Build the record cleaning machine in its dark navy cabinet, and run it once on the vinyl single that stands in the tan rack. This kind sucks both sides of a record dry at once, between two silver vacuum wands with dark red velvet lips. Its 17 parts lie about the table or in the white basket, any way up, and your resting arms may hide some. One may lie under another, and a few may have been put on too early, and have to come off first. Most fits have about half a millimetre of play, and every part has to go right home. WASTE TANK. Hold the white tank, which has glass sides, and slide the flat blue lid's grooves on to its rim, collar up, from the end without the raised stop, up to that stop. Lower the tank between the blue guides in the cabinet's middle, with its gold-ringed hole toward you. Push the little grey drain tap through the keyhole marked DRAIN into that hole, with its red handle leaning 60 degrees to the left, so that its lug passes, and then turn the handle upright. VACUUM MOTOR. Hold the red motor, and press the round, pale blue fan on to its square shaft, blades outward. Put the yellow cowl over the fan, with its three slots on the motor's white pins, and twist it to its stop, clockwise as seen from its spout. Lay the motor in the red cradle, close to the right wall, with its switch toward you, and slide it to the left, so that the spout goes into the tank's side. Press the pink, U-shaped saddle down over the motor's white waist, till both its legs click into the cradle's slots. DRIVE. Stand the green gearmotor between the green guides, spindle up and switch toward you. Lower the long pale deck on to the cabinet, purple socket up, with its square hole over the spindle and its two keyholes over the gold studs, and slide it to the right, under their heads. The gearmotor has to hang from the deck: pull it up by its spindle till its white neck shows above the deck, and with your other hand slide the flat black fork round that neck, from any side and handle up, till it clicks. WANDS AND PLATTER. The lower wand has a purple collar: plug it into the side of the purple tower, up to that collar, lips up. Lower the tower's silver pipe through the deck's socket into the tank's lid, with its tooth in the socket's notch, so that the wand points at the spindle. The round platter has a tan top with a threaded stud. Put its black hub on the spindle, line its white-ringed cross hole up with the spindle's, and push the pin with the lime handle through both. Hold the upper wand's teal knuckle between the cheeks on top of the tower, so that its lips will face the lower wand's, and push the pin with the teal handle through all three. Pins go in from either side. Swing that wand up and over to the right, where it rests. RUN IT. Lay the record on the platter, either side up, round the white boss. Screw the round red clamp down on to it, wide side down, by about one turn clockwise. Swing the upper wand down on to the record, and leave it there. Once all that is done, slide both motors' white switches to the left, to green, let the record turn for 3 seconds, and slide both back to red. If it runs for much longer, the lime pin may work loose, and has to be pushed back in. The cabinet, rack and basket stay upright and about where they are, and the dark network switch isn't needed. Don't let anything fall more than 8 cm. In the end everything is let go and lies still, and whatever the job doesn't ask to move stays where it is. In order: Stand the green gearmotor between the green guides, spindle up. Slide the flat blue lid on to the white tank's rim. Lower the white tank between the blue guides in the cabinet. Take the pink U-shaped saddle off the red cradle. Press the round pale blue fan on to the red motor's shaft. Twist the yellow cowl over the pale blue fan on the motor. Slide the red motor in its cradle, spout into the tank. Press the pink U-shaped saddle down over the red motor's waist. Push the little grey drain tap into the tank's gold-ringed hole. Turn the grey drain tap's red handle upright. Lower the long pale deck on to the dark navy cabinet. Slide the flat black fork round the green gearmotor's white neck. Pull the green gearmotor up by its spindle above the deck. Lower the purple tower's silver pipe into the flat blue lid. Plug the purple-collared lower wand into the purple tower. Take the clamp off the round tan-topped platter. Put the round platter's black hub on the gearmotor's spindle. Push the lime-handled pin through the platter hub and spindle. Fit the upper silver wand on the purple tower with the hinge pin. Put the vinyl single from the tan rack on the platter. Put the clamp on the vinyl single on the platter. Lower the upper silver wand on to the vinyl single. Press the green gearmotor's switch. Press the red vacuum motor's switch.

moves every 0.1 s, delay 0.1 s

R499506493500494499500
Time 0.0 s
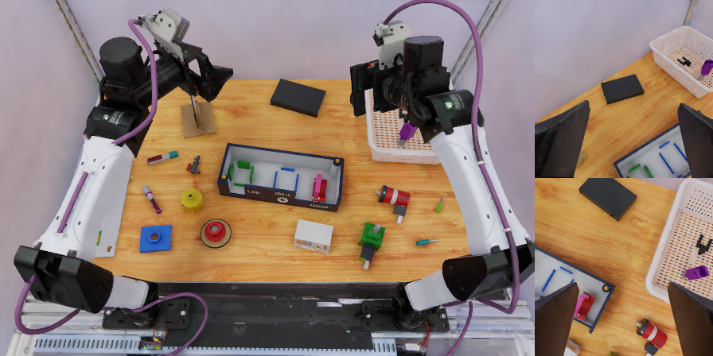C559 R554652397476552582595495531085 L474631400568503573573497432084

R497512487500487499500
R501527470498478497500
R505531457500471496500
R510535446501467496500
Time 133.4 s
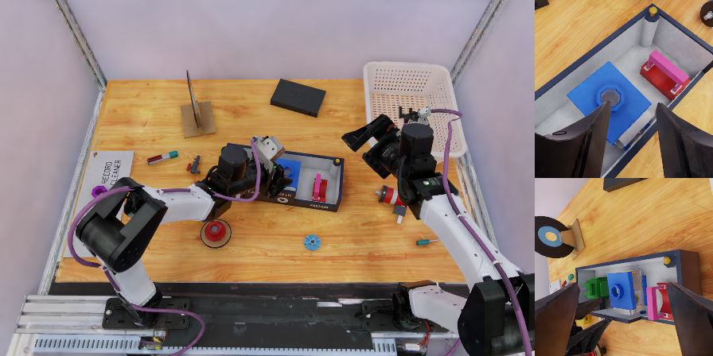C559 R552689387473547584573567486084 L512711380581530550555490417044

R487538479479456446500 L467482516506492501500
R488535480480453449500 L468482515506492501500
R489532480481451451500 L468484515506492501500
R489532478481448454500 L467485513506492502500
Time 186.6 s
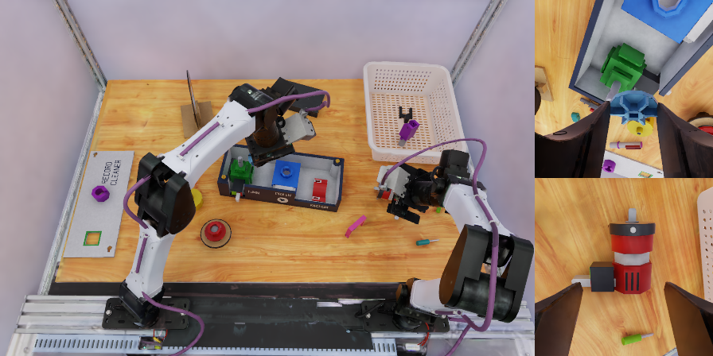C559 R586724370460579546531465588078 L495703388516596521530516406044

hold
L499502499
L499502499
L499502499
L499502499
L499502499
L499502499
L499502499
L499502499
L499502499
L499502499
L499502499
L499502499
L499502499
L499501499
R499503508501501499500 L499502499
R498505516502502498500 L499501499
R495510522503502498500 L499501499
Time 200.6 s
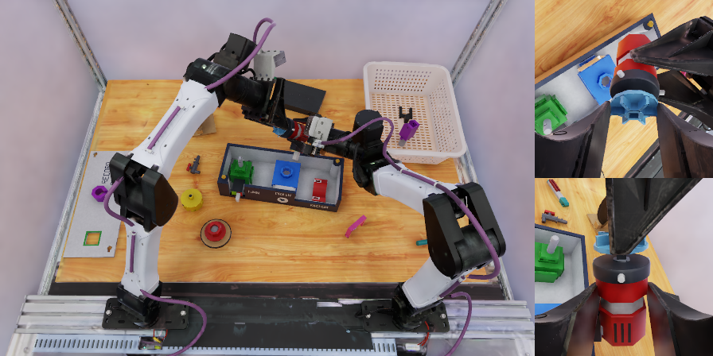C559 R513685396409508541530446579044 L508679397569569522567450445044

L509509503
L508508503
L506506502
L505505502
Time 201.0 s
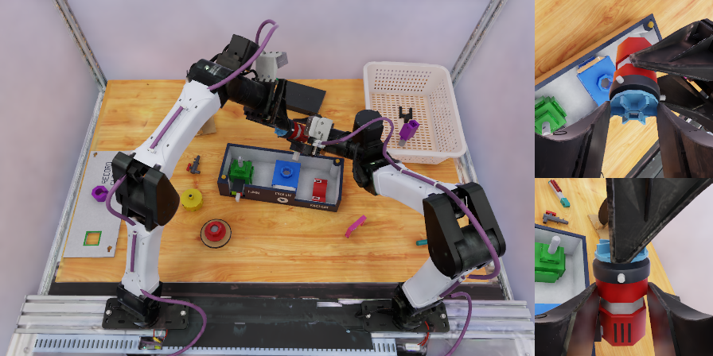C559 R512685396409508540530446579044 L509681397569569522567450445044

L505505502
L505505502
L505504502
L503503502
L503501501
L502501500
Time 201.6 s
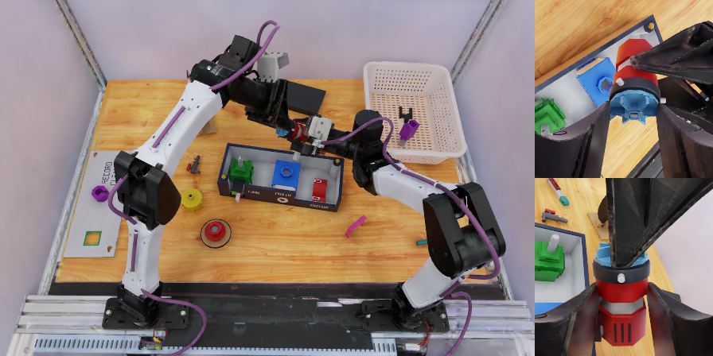C559 R513686396409509541530446579044 L509682397569569522567450445044

R499498499 L502501499
R499498498
R499498498
R499498498
R499498499
R499498499 L501501499499501500516
R499498499 L501500499499501500516
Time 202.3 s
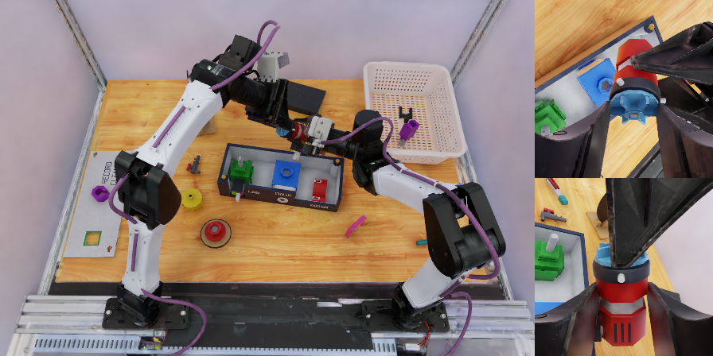C559 R513686396409509541531446579044 L509682398569569522567450445044

R499498498 L501500499499501500515
L499498498
R498499499 L499498497
R499499499 L499498497
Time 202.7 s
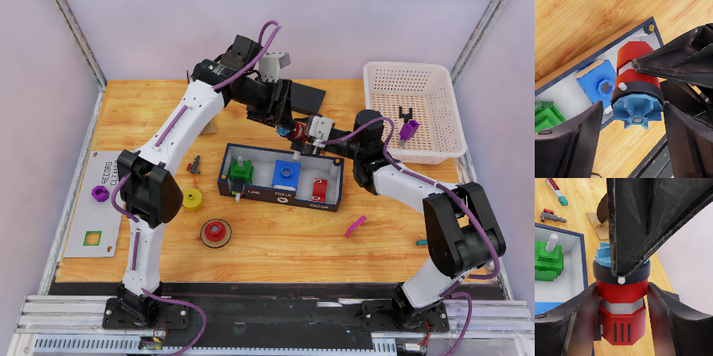C559 R513685396409508541530446578044 L510682398570569521566450445058

L499498497
L499498498
L499498498
L499499499
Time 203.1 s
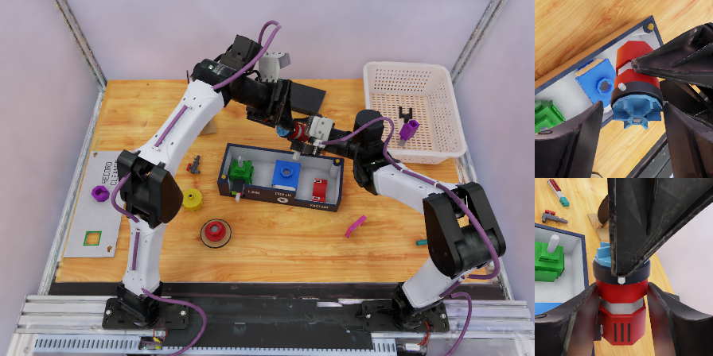C559 R513685396409508540530446579044 L510682398570569520566449445058

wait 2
L494498498
L489496497500500502500
R501501500 L474497492497496505520
R502501500 L459498489495492508520
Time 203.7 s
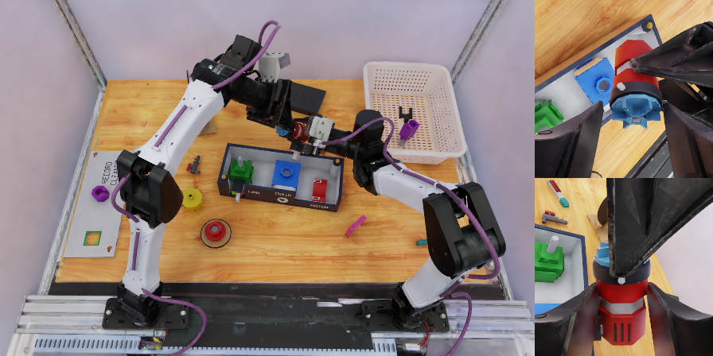C559 R513685396409508540530446578044 L510682397570569519566449445061

R514501506499504500490 L439506485490484513521
R529503512498508500490 L422511482487478518507
R552502522497514499490 L410515481485472521505
R570500529496519499490 L406520480484470523500
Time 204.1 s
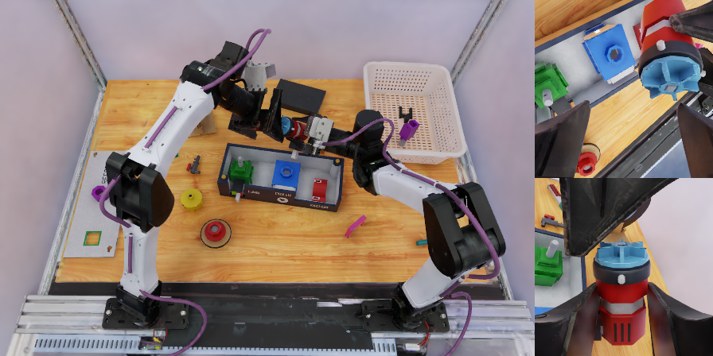C559 R513683397409506540530444577044 L498686391560578516576450458084

R584498533496523499490 L407525477482469524500
R586498532495523499490 L407527476481470525500
R576501527493521500490 L408528476481470525500
R567503524493518500490 L408528474481470525500
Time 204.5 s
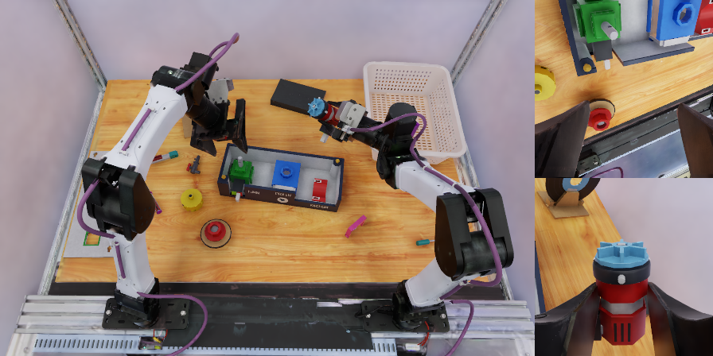C559 R536680407419504558545442568044 L474694386540591513591461488084

R547503517493513500490 L416531475481473524500
R532503511494509500490 L425533476480476523500
R520507506493506500490 L445541481480484519500
R515511503493505500490 L461551484478489516500
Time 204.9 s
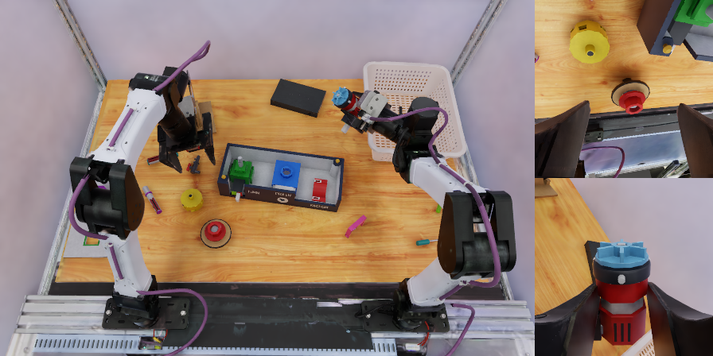C559 R548678412425503566552442562044 L454703381521598504596479516084

R512511502493505500490 L474559486476494513500
R512510502493505500490 L481561486475496512500
R513511503493505500490 L484545488481497510500
R513511502493504500490 L485530490486497509500
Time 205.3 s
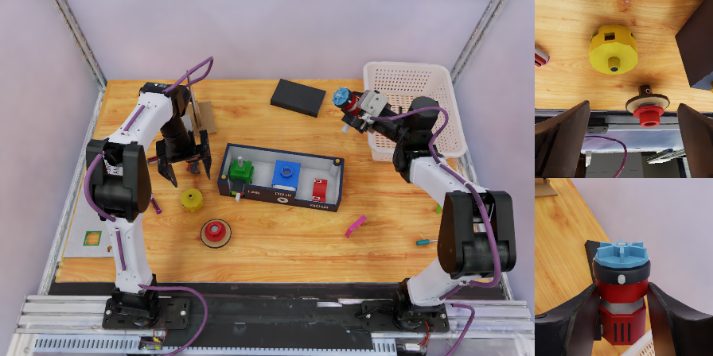C559 R548678412425504566552442562044 L450720379514598483597491523084

R511509502494504500490 L485513492492498507500
R509507502495503500490 L485503494496498506500
R505503501497502500490 L486499495497498506500
L486498495498498506500
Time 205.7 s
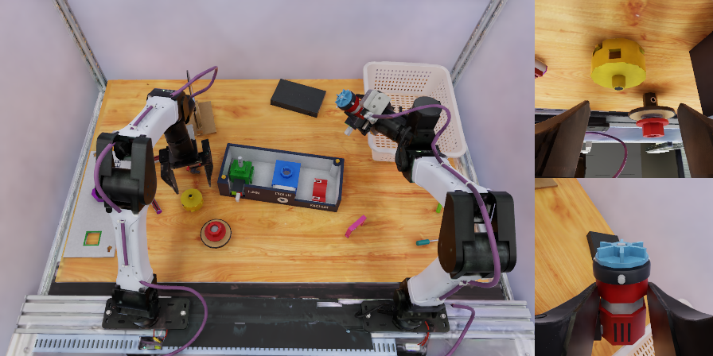C559 R550680413427508568554445564044 L449726378512596476597494524084

L486498495498498506500
R500498500 L486498495498498506500
R500497500 L488498495498498505500
R500497500 L490498495498499504500
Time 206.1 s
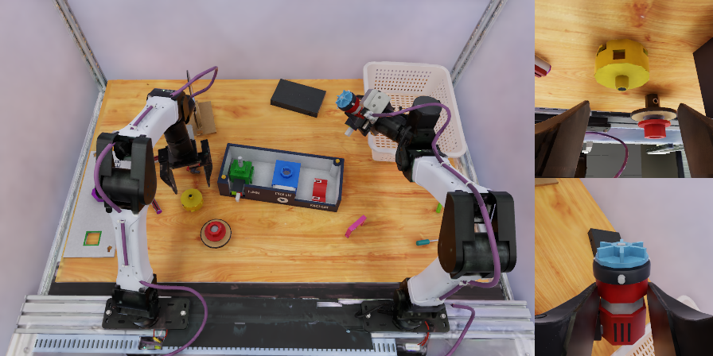C559 R550681413427509568554446565044 L448726378510597476597496524084

R500497500 L493498496498499502500
R500497500 L496498496
R500497500 L499498498
R500497500 L501499499
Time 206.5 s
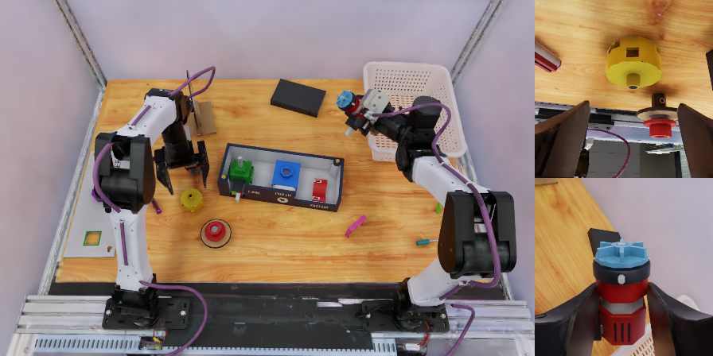C559 R551681413428509568554446565044 L446725377507596474597500525084

R500497500
R499497500
R499498500
hold
hold
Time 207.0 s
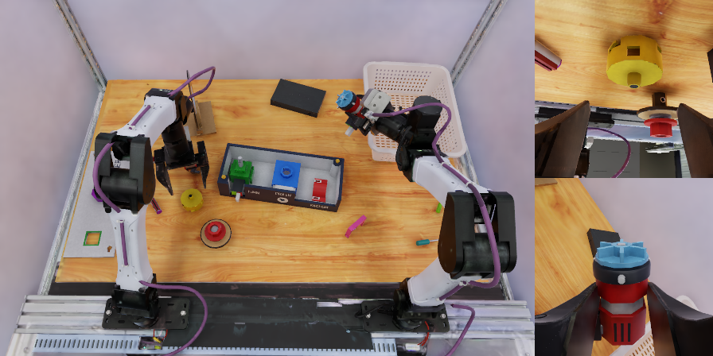C559 R551681413428509568554446564044 L446725377507596474597500525084

hold
L502506501502498499500
L502513503503495499500
L502520501503495499500
L503520503504494499500
L503516505504495498500
L504513505505497498500
